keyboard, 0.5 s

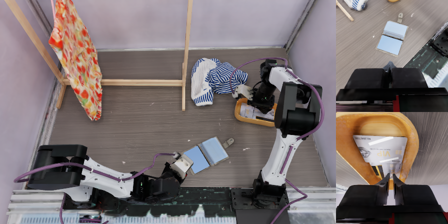R 386 933 536, -2 100 0, 26 1 97, 10. L 30 902 261, 61 48 63, 72 0 -70, 0. Camera 960, -2 87 50, 100 3 0

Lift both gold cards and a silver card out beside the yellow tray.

R> x1
